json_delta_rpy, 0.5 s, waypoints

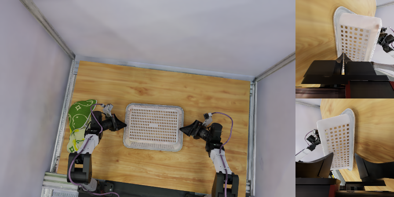R 391 -161 61, 44 75 -49, -1 -55 -84, 77. L 376 197 34, 46 -70 -54, 1 -60 80, 0. Camera 263 39 1414, 20 3 -98, 13 -99 0

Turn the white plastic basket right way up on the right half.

{"right": {"position": {"x": -25.8, "y": 38.4, "z": 13.0}, "rotation": {"roll": 18.6, "pitch": 1.6, "yaw": 6.3}, "grip": 1.00}, "left": {"position": {"x": -6.6, "y": -10.7, "z": -10.5}, "rotation": {"roll": 0.0, "pitch": 2.2, "yaw": -1.2}}}
